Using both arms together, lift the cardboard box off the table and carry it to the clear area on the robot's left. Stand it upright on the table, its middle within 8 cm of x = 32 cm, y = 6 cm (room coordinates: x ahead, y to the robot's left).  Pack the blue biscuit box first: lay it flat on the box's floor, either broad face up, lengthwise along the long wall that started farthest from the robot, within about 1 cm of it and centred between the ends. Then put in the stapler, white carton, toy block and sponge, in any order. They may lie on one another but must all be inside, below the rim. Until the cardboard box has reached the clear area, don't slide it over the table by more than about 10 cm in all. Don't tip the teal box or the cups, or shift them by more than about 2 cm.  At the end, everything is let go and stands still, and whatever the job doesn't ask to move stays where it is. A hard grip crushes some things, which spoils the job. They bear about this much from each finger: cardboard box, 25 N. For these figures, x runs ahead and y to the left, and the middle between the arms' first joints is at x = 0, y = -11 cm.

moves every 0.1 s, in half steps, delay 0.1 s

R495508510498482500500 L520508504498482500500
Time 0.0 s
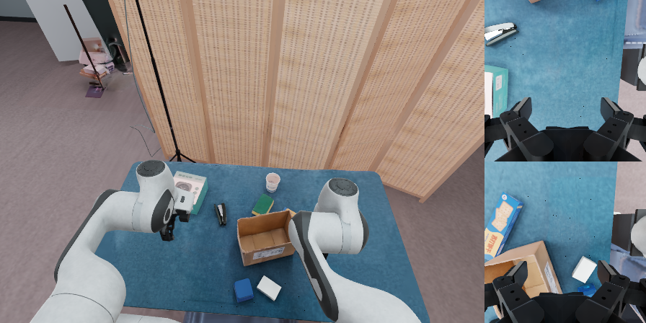C550 R567712337503600497494497400085e559627220 L443709349499600501492501400085e434626231

R492514523494466500500 L541516507496464498500
R481528544490432503500 L583532515490432499500
R475544564484408503500 L616548523486406499500
R472556582478388506500 L639562531480388502500
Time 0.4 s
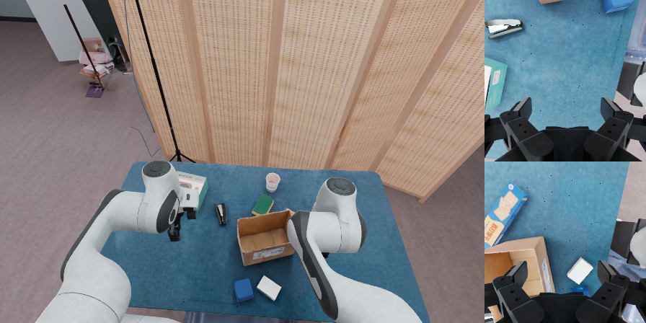C550 R564713339502600497521497402085e560625225 L452711349499600500520500402085e436625234

R475564592474380506500 L647570539476380504500
R476568598472376506500 L650572542476378504500
R478568602475376508500 L652570544474376504500
R478568600475376510500 L650568544474376506500
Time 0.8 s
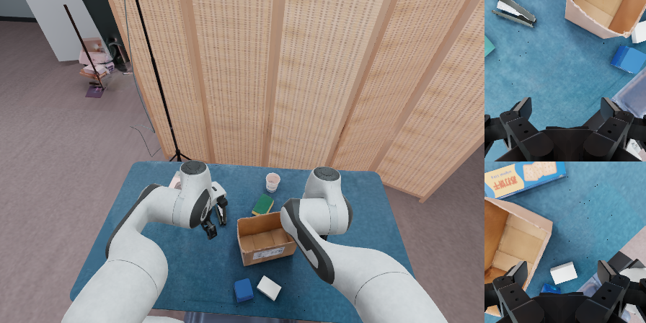C550 R558720350501599488575492434085e564620242 L473720352499600491574495433085e443621247

R490550575482414505500 L609550536480412504500
R488548573483414507500 L611550535480412504500
R487548569485412511500 L613552533480408506500
R484552572483402515500 L623558530479400510500
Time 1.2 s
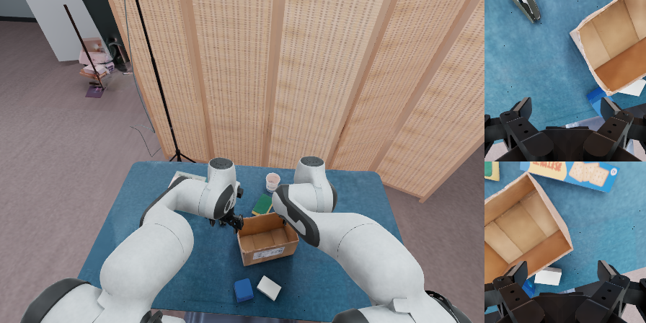C550 R555727361503598482597493478085e563618261 L489727356500599484597497478085e447619264

R484554555485422513500 L604560522481420508500
R487556539487444509500 L579560516484442505500
R490542523491468507500 L541546513488466503500
R493528515494484504500 L517528511492482503500
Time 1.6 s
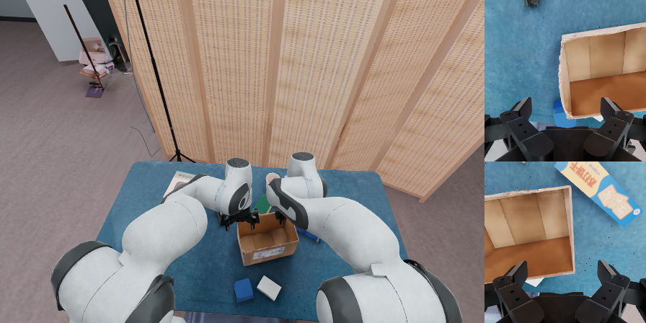C550 R554733366505597478599497511085e561619271 L502733358503597478599499511085e448619276

R495514510496492504500 L505514510496492502500
R495506508498496504500 L503506510
R496506506 L503504508
R496506506 L502506506
